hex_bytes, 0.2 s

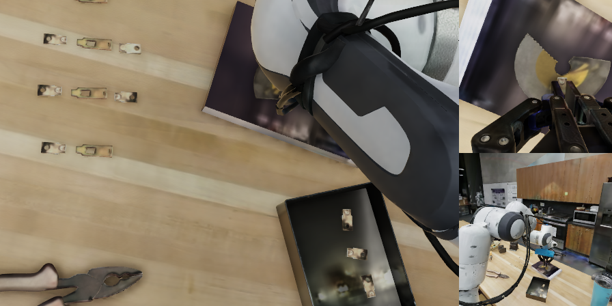R 259 661 320, 1 100 0, -98 1 -19, 11. Camera 695, 25 92 29, 96 -26 0

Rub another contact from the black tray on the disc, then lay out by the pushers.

7EC8347FF8157FC404FFF
